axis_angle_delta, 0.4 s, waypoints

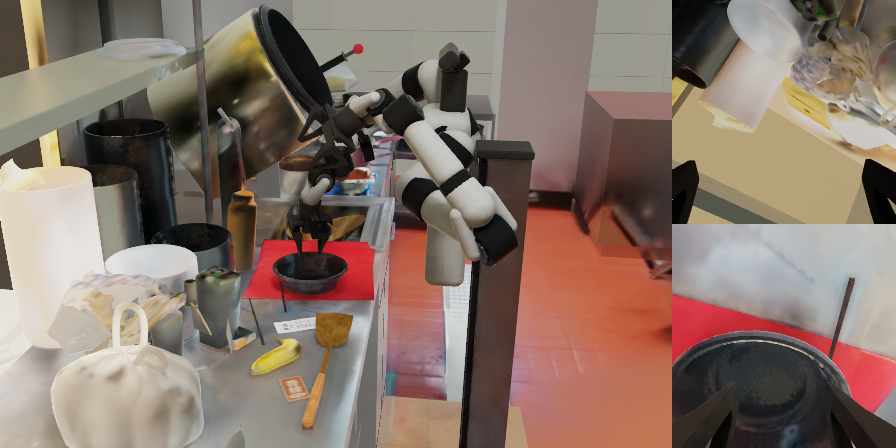R 320 17 271, 1 0 -100, 91 41 1, 47. L 279 260 591, 78 -3 -62, -33 83 -46, 89. Camera 23 1727 978, 13 -93 -34, -99 -13 0

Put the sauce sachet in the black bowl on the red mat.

right position: 8.9 -8.3 9.1; rotation: 0.01 -0.01 -1.00 12.4; gripper: 7.7
